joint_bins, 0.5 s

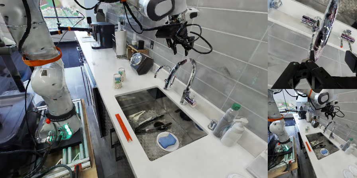R joints 1 -4 -6 -116 4 137 -33, 637 -46 579, 42 2 -91, -39 91 -16, 61. Camera 127 -585 811, 34 75 -57, 92 -38 5

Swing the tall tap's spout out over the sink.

128 126 128 128 128 126 128 173
